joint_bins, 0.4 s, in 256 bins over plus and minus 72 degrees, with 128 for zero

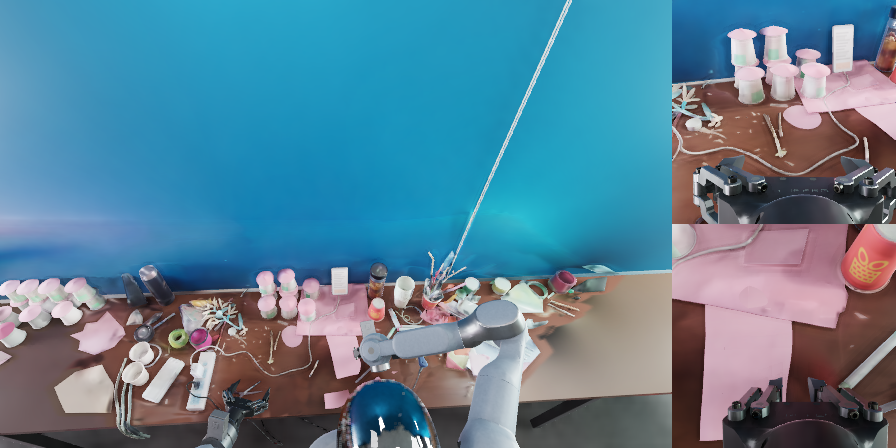R joints 31 60 -90 113 143 -1 60, 429 -54 39, 34 5 -94, 14 -99 0, 27. L joints 108 -81 -73 -136 -14 33 45, 307 318 136, 80 -23 -55, -28 -96 0, 103. Camera -43 72 1250, 69 -4 -72, -5 -100 0

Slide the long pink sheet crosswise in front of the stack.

127 130 129 126 130 130 130 69 128 128 128 128 128 128 128 255
